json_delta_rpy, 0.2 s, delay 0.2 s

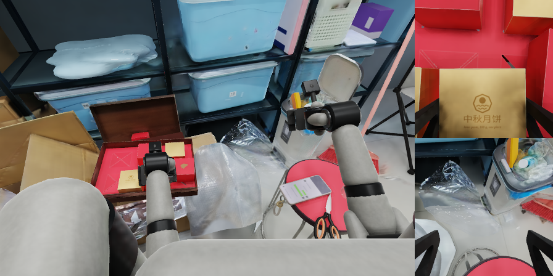R 600 -268 243, 75 -11 -65, 2 -98 19, 89. L 494 243 50, 45 17 -88, 19 -98 -9, 80. Base. Camera 64 58 697, 70 0 -72, 0 -100 -1

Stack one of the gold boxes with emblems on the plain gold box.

{"left": {"position": {"x": 0.2, "y": 0.0, "z": 0.4}, "grip": 0.84}}
